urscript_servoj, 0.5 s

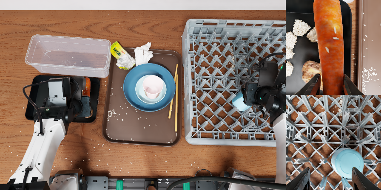R joints -17 70 54 -42 -10 -15, 303 -323 183, 55 -1 -83, -2 -100 0, 44. L joints 3 72 37 -28 11 1, 287 237 94, 46 -14 -88, -5 -99 13, 22. Camera 16 29 913, 34 0 -94, 0 -100 0
servoj([-0.3012, 1.2293, 0.9462, -0.7250, -0.1685, -0.2543]) # right
rq_move(140) # right
servoj([0.0476, 1.2561, 0.6454, -0.4866, 0.1860, 0.0193]) # left
rq_move(197) # left

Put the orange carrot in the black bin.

servoj([0.0826, 1.0940, 0.8788, -0.7631, 0.1217, 0.0737]) # right
rq_move(141) # right
servoj([0.3626, 1.3351, 0.7154, -0.5581, 0.3429, 0.3726]) # left
rq_move(255) # left
